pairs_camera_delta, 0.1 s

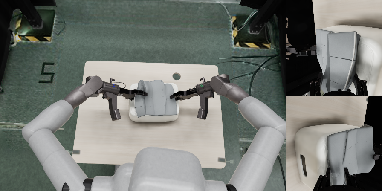R 162 12 1237, -77 24 60, -64 -25 -73, 31. L -14 4 1217, 81 18 56, -59 29 75, 70. Camera 1286, 0 -35 -94

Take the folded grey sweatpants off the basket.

R: position x=-1 y=+1 z=+0 rotation rx=+0.0 ry=-0.1 rz=-0.1 grip=-3 | L: position x=+0 y=+1 z=+0 rotation rx=+0.0 ry=+0.1 rz=+0.1 grip=-4
